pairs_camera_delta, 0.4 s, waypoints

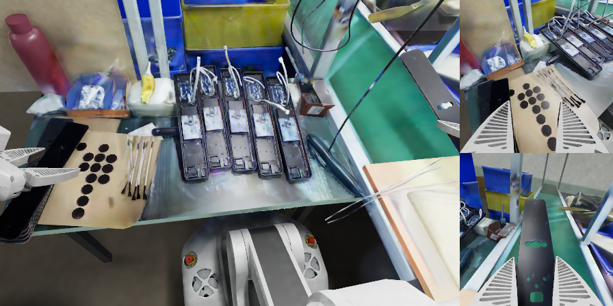R 594 -87 722, -25 -41 88, 94 -34 11, 73. L -396 22 628, 20 -10 97, 88 46 -14, 90. Camera 706, 7 -56 -82

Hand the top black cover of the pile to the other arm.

R: position x=-73 y=-71 z=+137 rotation rx=-11.5 ry=+2.0 rz=+9.4 grip=-40 | L: position x=-105 y=+28 z=+49 rotation rx=-0.8 ry=-5.6 rz=-14.4 grip=+1
